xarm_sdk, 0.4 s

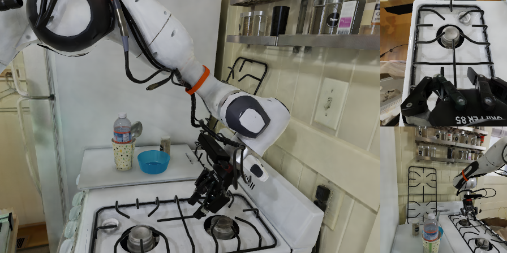R 535 -50 78, -57 14 -81, 24 97 0, 54. Camera 228 -526 504, 47 82 -33, 88 -47 7
arm.set_servo_cartesian([534.5, -49.5, 78.2, -179.7, -36.0, 165.8])
arm.set_gripper_position(525)

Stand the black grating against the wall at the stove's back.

arm.set_servo_cartesian([529.1, -45.5, 51.0, -179.8, -34.9, 166.2])
arm.set_gripper_position(526)
